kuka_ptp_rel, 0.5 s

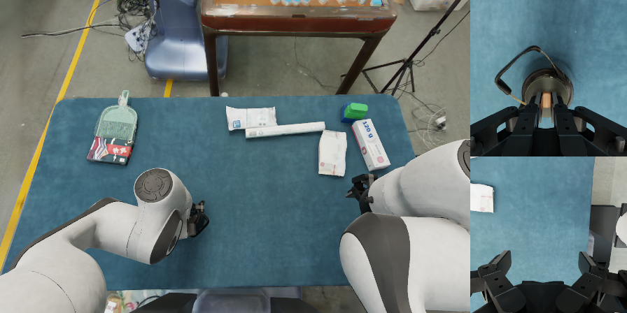R joints 0 -41 0 -153 -1 112 45, 331 -254 313, 1 -1 -100, -100 -1 -1, 85. L joints -12 -6 -3 -162 -1 156 113, 358 156 94, 0 0 -100, -14 99 0, 11. Camera 234 4 876, 38 1 -93, 4 -100 0

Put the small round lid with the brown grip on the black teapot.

L: PTP_REL {A1 0.04, A2 2.77, A3 0.11, A4 -0.09, A5 0.28, A6 2.87, A7 -0.08}
L: GRIP(0.3)
